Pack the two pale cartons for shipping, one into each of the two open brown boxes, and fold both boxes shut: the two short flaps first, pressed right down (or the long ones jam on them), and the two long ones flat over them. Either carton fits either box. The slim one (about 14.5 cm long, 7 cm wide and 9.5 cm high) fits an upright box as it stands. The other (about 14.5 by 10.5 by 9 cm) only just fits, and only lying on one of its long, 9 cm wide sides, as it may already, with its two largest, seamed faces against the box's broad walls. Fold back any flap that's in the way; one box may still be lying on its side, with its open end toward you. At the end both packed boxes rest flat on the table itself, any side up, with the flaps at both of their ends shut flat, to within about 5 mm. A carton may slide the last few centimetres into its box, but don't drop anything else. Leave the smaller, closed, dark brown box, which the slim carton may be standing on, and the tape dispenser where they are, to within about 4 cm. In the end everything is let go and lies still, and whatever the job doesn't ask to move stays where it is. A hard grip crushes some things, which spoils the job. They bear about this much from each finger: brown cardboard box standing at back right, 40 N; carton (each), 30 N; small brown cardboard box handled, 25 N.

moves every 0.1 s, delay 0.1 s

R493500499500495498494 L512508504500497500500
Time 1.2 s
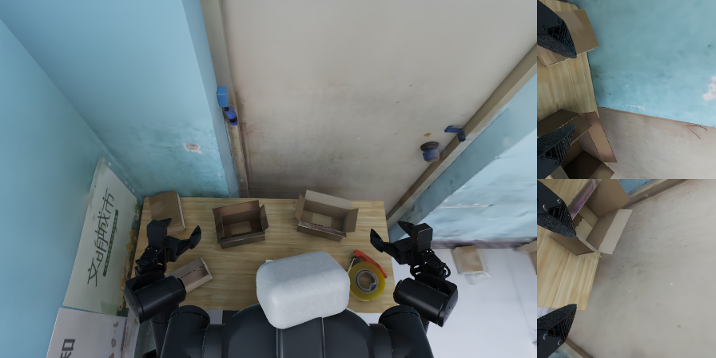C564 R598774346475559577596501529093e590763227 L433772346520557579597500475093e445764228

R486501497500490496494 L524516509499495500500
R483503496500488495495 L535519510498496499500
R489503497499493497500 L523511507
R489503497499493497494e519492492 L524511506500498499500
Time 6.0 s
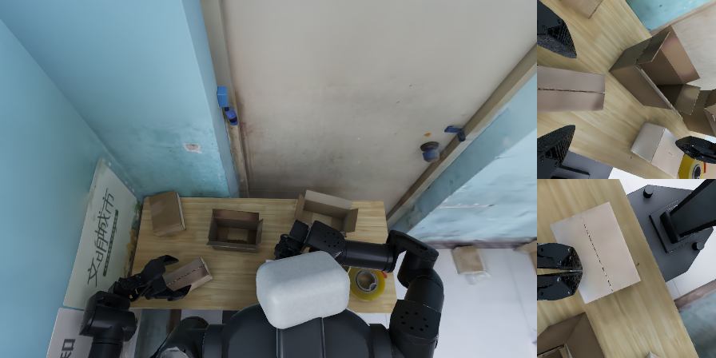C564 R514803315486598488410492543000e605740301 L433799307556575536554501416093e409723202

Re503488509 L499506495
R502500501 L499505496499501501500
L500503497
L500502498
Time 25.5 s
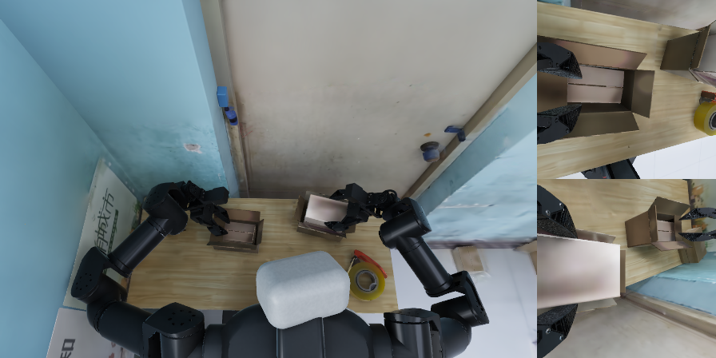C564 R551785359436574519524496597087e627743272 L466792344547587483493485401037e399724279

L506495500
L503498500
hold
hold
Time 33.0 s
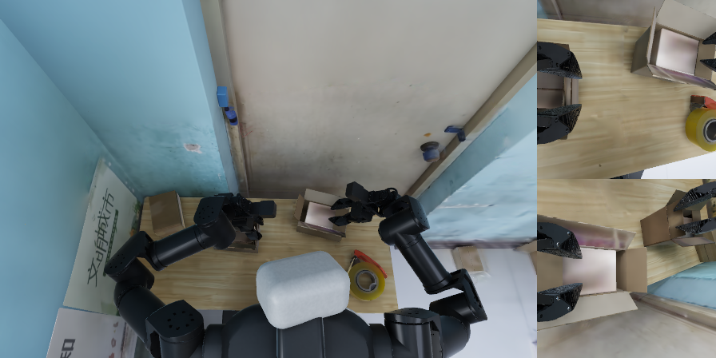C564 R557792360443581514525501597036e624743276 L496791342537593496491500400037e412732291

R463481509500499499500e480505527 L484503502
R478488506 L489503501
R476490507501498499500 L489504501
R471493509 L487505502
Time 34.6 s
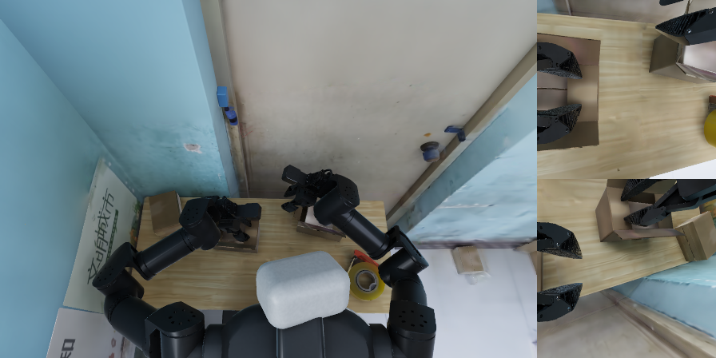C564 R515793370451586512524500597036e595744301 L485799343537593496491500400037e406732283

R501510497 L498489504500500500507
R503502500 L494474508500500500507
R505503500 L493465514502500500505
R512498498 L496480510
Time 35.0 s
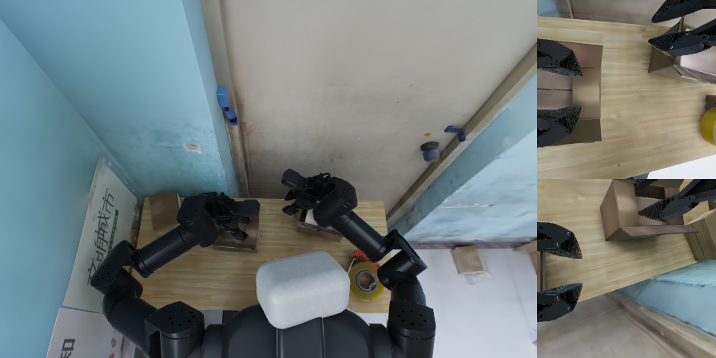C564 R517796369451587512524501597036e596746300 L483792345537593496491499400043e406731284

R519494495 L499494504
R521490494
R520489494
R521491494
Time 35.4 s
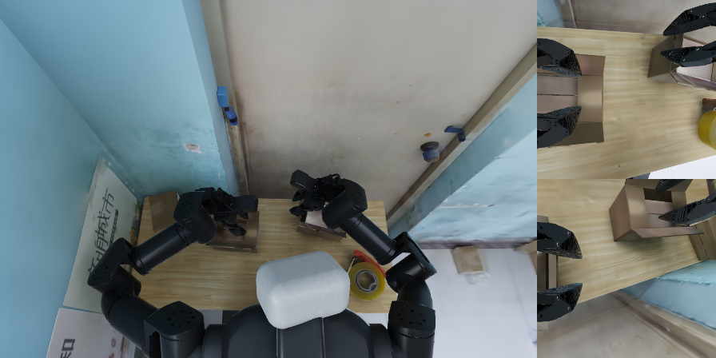C564 R525793367451587512524501597036e602745297 L482790346537593497491500400043e405729285

R521492494
R522497493
R522501493
R521507493
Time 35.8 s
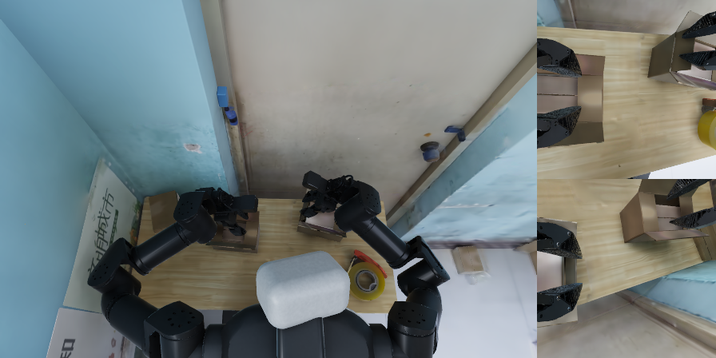C564 R534792365451587512524500597036e609744293 L482790346537593497491500400043e405729285

R519510494
R513516496
R507520497
R503517497
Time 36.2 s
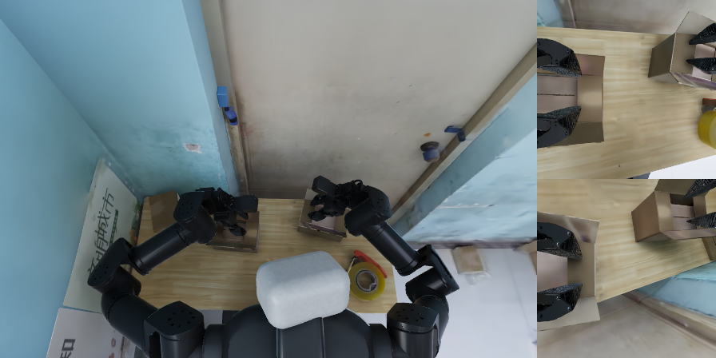C564 R540798364451586512524500597036e613745289 L482790346537593497491500400043e405729285

R502510499
R503495503500500500508
R505488504500500500508e500498503
R506485505501500500507e501497503
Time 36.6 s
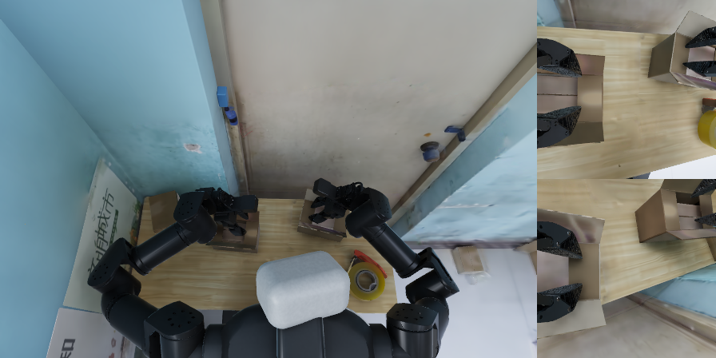C564 R542798364451587511524501597041e613746288 L482790346537593497491500400043e405729285

R503486505
R502488504
R502489503
R502491502
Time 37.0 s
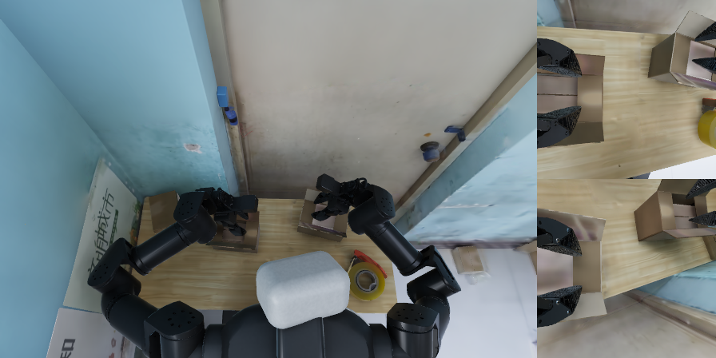C564 R543794365451586512524500597044e614745289 L482790346537593497491500400043e405729285

R501492502
R501493502
R501493502
R501493502
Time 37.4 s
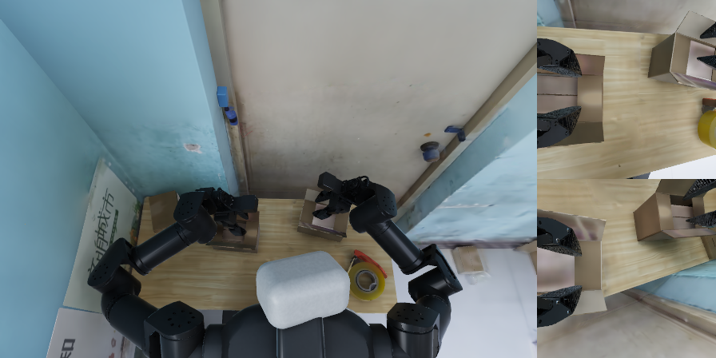C564 R544792366451586512524500597044e614744289 L482790346537593497491500400043e405729285

R500494502
R500497501
R500498501
R499498501
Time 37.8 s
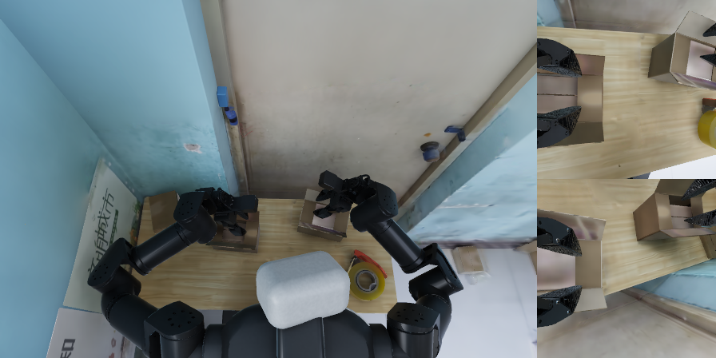C564 R544790366451586512524500597044e615743290 L482790346537593497491500400043e405728286

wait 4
R508493501 L493493511500500500505
R517486503 L485486522500500500505
R522483507 L481481529
R519490518500501499506 L487494532
R518497529500501499506 L494508534
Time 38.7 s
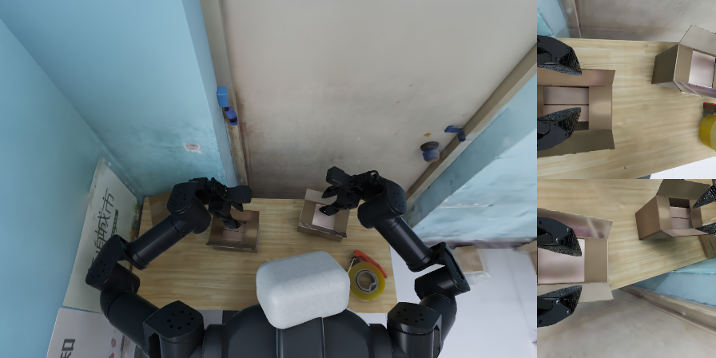C564 R551785369451587512524500597045e617740291 L476786355537593497491500400047e406727288

R513500525 L498510524
R508511515 L499518506
R505522511 L499527495500499500500
R504518505 L498522491
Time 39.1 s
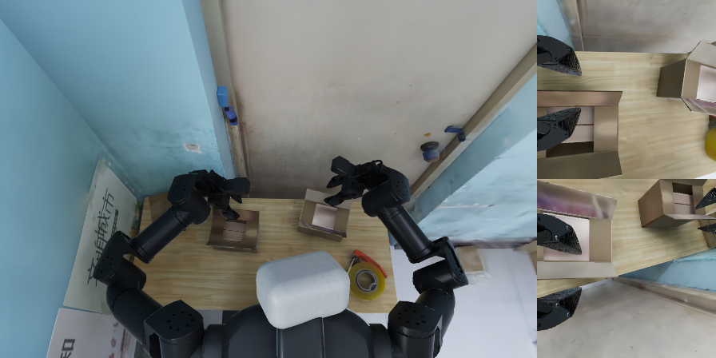C564 R554789378452587513524499597049e616739294 L476794360538593498492501400047e408728290

R501519497 L498509493
R498523494 L499502495
R499520491 L499497491
R499510491 L498491489
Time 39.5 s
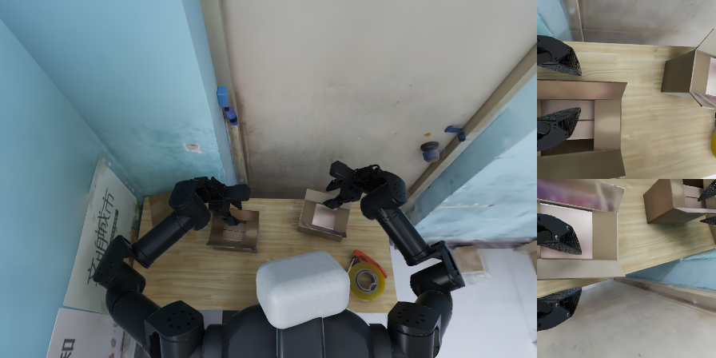C564 R554796376452587512524500597049e615741292 L475796356537593496492499400047e407729287

R498498491 L498488490
R498492489 L499488489e495501493
R497490489 L499491486e495501491
R497491488 L499493484
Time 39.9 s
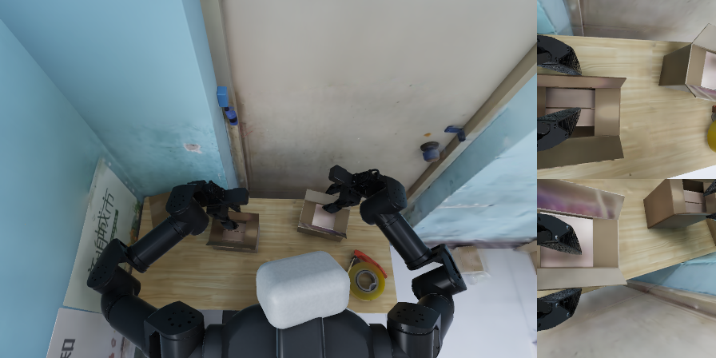C564 R553794372452587512525500597049e617742289 L475792351537593497492500400047e405729284

R496493485 L498497487
R496494483 L498500490
R496498485500500500496 L498501490500500500493
R498501489 L498500489500500500493
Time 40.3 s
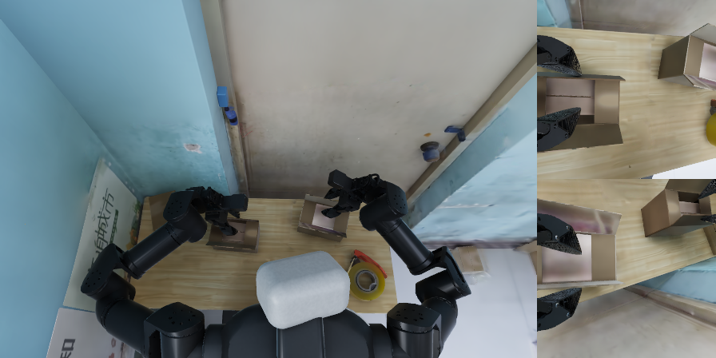C564 R551791366452587512525500597049e619742287 L475792346537593497492500400046e402728281

R498502490500500500492 L499503491500500500492
R498501490500500500494 L499507493500500500495
R499505491500500500492 L500515495
R500510493500500500495 L500520496
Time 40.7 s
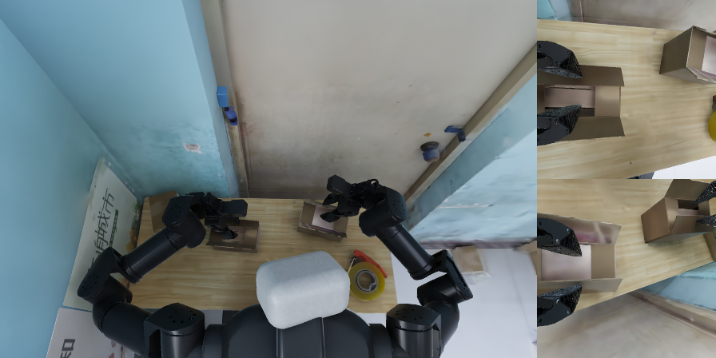C564 R550793362451586512524500597040e619743284 L474796343537593497491500400039e401729278

R500517495 L499517497
R500522496 L499510499
R501518497 L498490498500500502505
R501511499 L497475495500499504505
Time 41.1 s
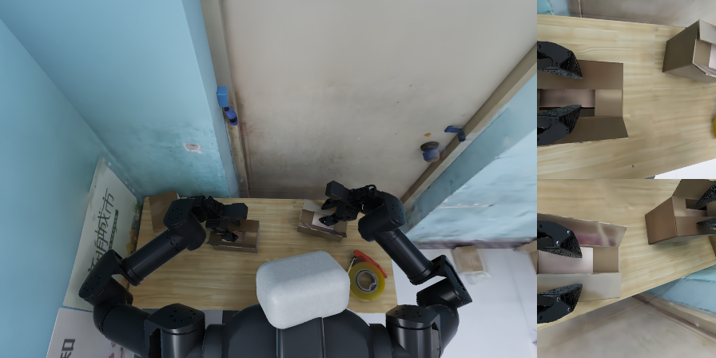C564 R550798360451586512524500597039e619745282 L474797341536593496492498400040e401728278

R501506501 L498467498502500504500
R501485494500501500506 L495469485502501505505
R501465487499501500506 L491472469501500506500e489488491
R499464479501499500510 L493490471502501506500e492495490
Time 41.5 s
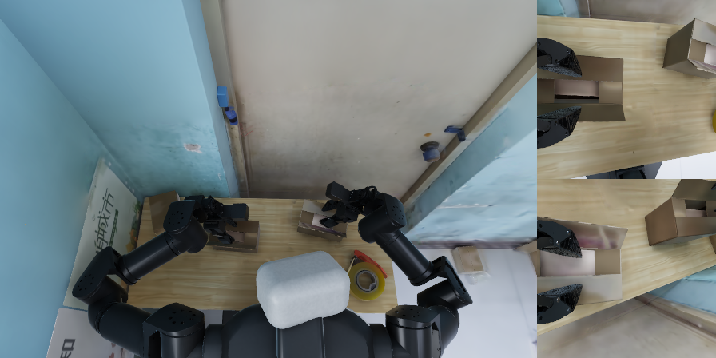C564 R550793357451587511525502597042e621744281 L471786335529596497493499400045e399725278

R498476475502499499508 L496508480502501505500
R497487471500500500505e506502486 L496515482500500505500
R496502474e502508481 L498521491500500504500
R496516474 L500529500500501503500
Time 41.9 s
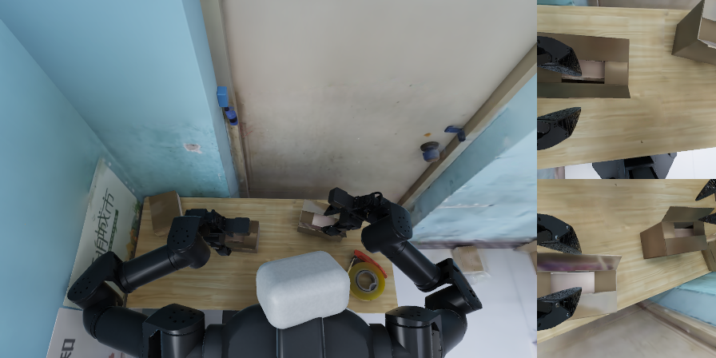C564 R549786347451586513525500597049e624744277 L470791329522597499492501400046e398725275

R499527487 L501522503
R503531502 L501510505
R505523508 L501497512
R504511507 L502490516
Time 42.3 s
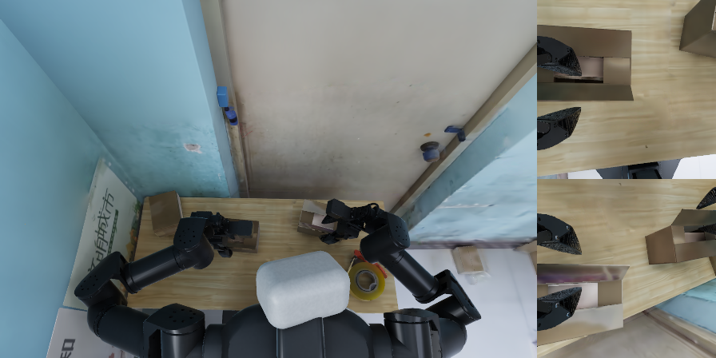C564 R549796345451586512524500597049e623746272 L470797330521598497491499400046e400727277

R504499510 L502486520
R504492512 L503486521
R504490513 L502491521
R504491513 L502496518
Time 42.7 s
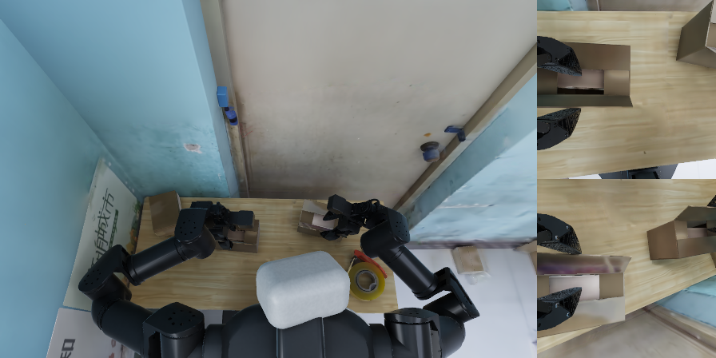C564 R550794349451586512524500597049e623746274 L471792338521598497491499400046e402727281

R505492515 L501499516501499501495
R506493518 L502499516501499501495
R505498516 L502503513500500500493
R504501512 L501508511500500500495
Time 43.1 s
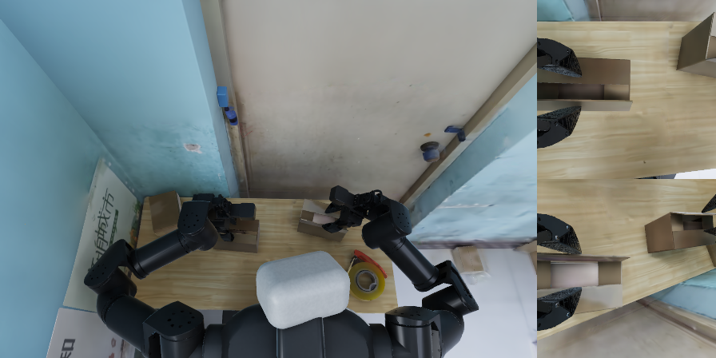C564 R552791355451586513525500597049e622744278 L471793343520598498491499400041e404728284

R503502510500500500491 L500515507
R503501511500500500491 L501520504
R503505509500500500490 L500517500
R503510507500500500494 L500510499
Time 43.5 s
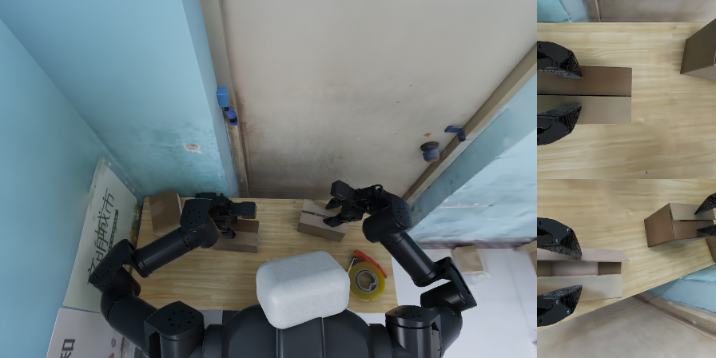C564 R553792359451586512524500597041e621744280 L472799345520598498492500400039e405729285

R502517505 L500490500
R501522503 L499475500
R501517500 L500476503
R501510499 L499473505502500500519
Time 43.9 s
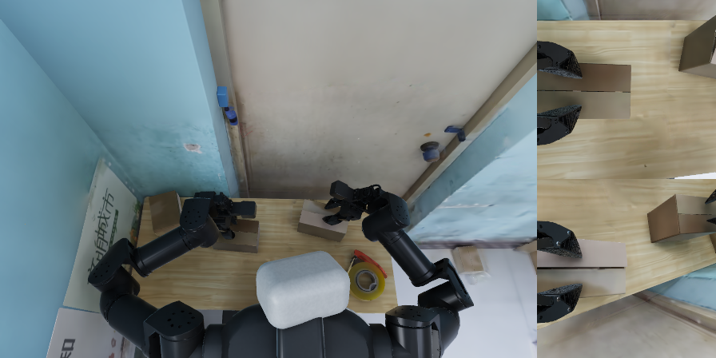C564 R553798361451586512524500597038e620745280 L471793345520598497492499400039e405728285

R501507500 L497467502501500500519
R501506500 L498473505502500499514
R502490499499501499504 L498472504501500499523
R503474499 L497465502500500500519e494478508
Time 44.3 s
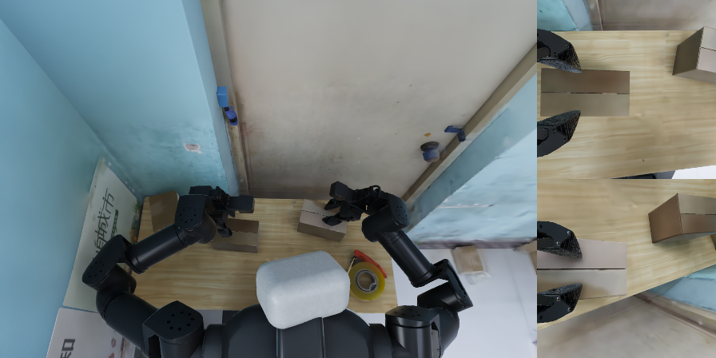C564 R553798360451587511525501597038e620745280 L470783344521598496491498400061e403723287

R505461501501500500518 L497457506502500500531e494473510
R508460501502500500516 L495457505502500501523
R508465500501500500529 L498474503502500500515
R507470501501500500522 L500491503502500500506
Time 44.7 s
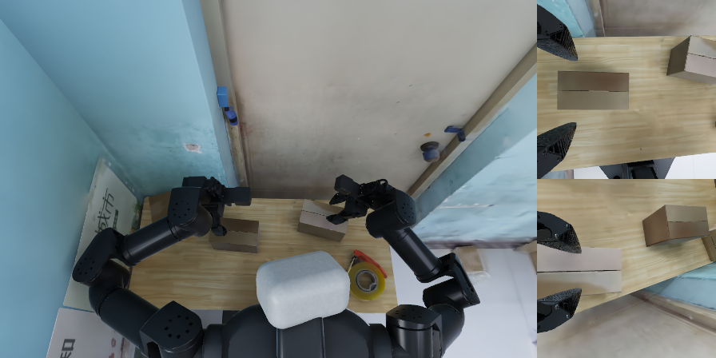C564 R555783360451586511525501597059e623740283 L469768345520598498491500400092e401715289

R506476501501500499515 Le497488502
R504486501501500499506 Le497486502
R503490501501500500519 L498497502
R503489499500500500518 L499498501
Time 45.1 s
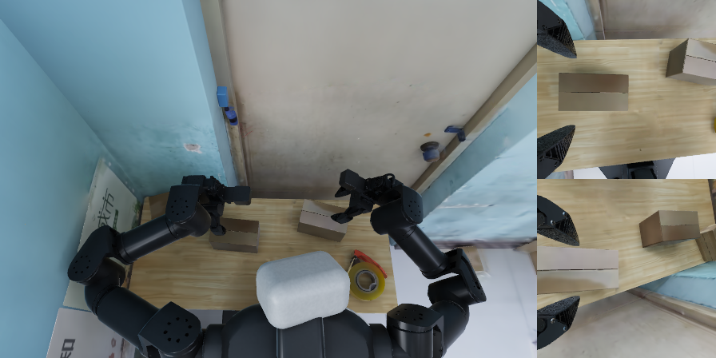C564 R557776360451586512524500597077e625737285 L469768345520598498492500400093e401713290

R504488500500500500514
R503490501500500500506
R503492501 Le498489502
R502493500 Le497488501
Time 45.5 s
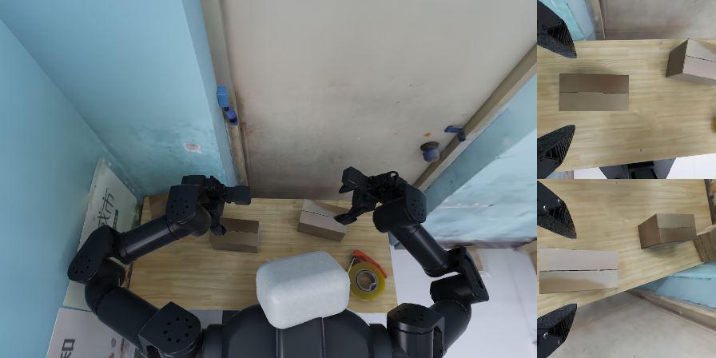C564 R558772360451586512524501597092e626735286 L470768345521598498491500400093e400712290

R502494500 L498499501
R502494500
R502494500e506491501
R502495500e506491501
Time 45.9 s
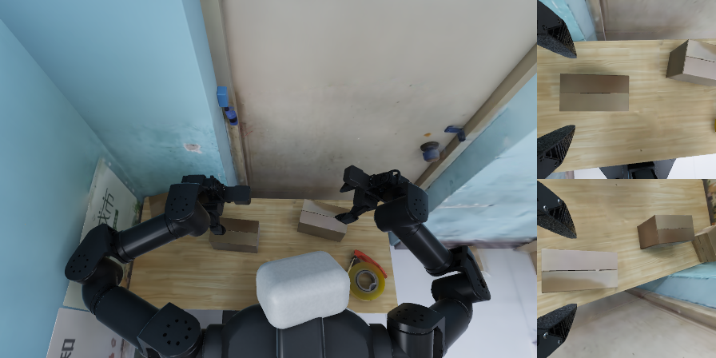C564 R558770359451586511524501597092e627734286 L469768345520598498491500400093e400710290

R503497501
hold
hold
hold
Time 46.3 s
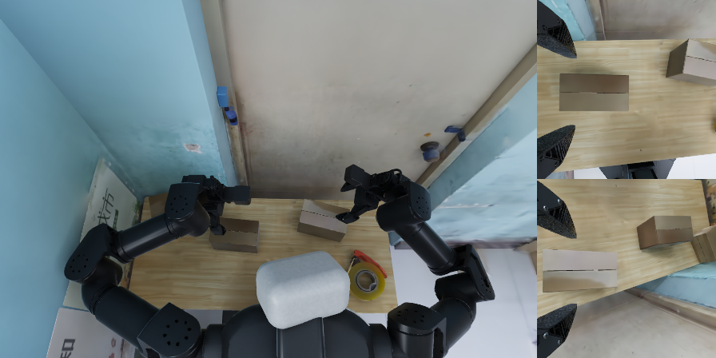C564 R559769359451586512524501597092e628732287 L469768345520598498492500400093e400710290

hold
hold
hold
hold
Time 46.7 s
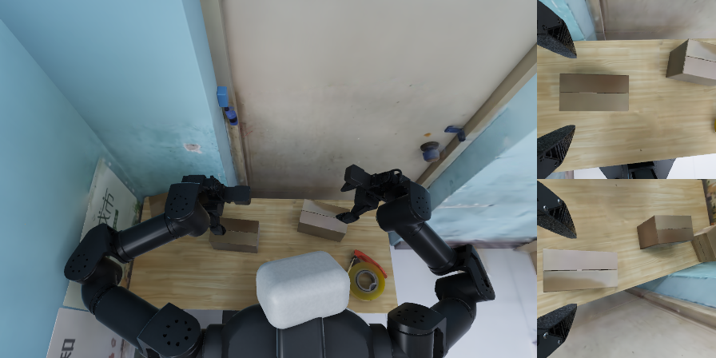C564 R559769359451586512524500597092e628732287 L469768345520598498492500400093e400710290

hold
hold
hold
hold
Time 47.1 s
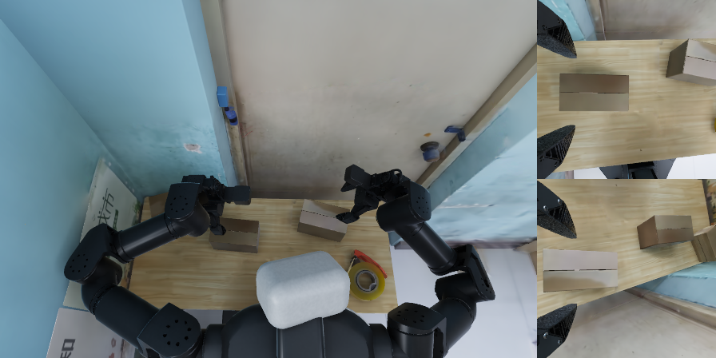C564 R559769359451586512524500597092e628732287 L469768345520598498492500400093e400710290

hold
hold
hold
hold
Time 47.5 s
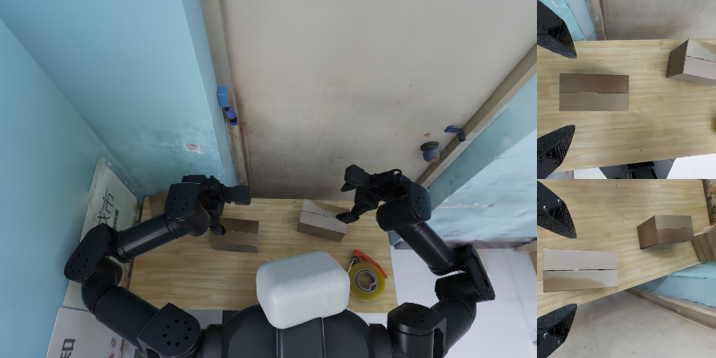C564 R559769359451586512524500597092e628732287 L469768345520598498492500400093e400710290

done
